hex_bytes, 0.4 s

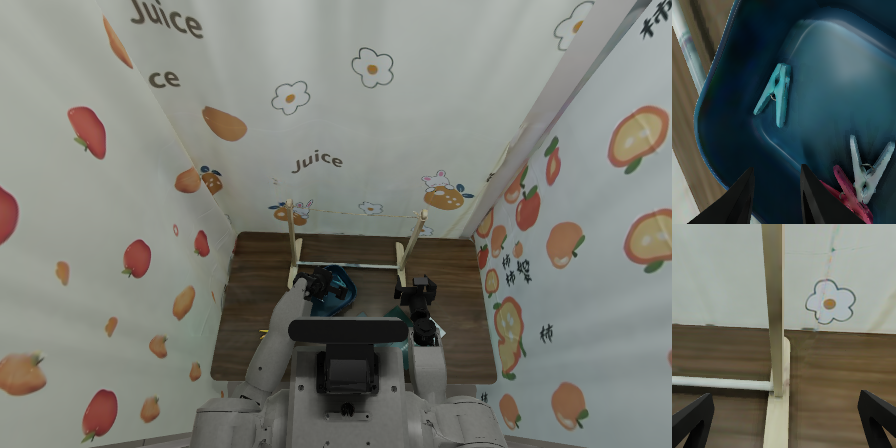R 254 1145 401, -1 34 94, 100 -1 1, 89. L -45 1227 419, 29 89 35, -35 44 -83, 29. Camera 1304, -1 88 47, 100 1 0

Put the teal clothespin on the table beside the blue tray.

8008008008008008000398317CC9316C6841833AC1
